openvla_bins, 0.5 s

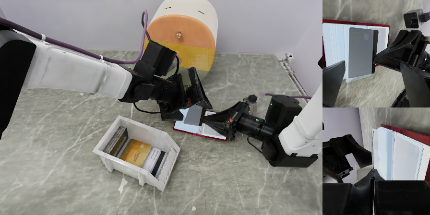R 132 32 593, -75 -34 57, 18 72 67, 0. L 95 8 582, 71 15 69, 69 -36 -63, 91. Camera 501, 3 -66 -75

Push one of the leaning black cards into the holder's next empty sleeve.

125 125 128 125 129 112 0 127 129 128 127 128 128 254
